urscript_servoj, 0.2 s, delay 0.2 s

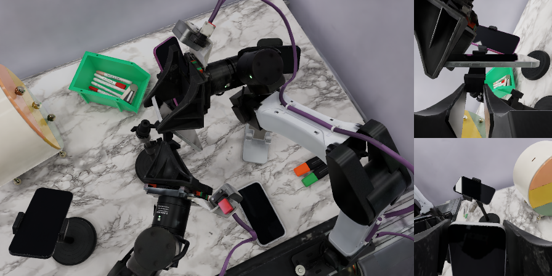R joints 13 109 73 70 -74 54, 378 -40 312, 0 99 16, 93 5 -36, 71. L joints -60 86 50 37 -24 61, 314 -36 270, 81 -59 0, -29 -40 -87, 22. Camera 121 -16 853, 30 -15 -94, -41 -91 1
servoj([0.2293, 1.8988, 1.2809, 1.2227, -1.2937, 0.9433]) # right
rq_move(56) # right
servoj([-1.0407, 1.5010, 0.8644, 0.6540, -0.4150, 1.0571]) # left
rq_move(193) # left

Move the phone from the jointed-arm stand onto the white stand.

servoj([0.1750, 1.9754, 1.3432, 1.4110, -1.2457, 1.0640]) # right
rq_move(169) # right
servoj([-1.0057, 1.5788, 0.9439, 0.7300, -0.3342, 1.0550]) # left
rq_move(255) # left
